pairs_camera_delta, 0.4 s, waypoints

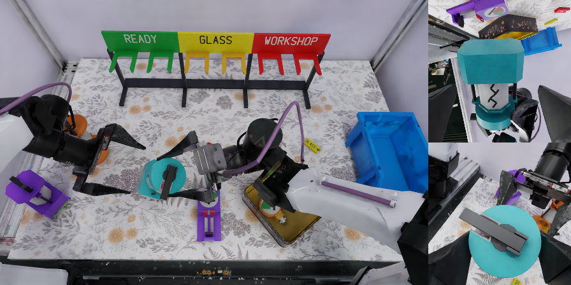R -92 66 510, -96 21 -15, -23 -97 10, 70. L -184 57 574, 68 37 63, 24 -93 29, 98. Camera 708, 1 -50 -87

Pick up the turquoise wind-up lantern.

R: position x=+0 y=+0 z=+0 rotation rx=+0.0 ry=+0.1 rz=+0.0 grip=-40 | L: position x=+12 y=+6 z=-3 rotation rx=-2.9 ry=+2.4 rz=-0.9
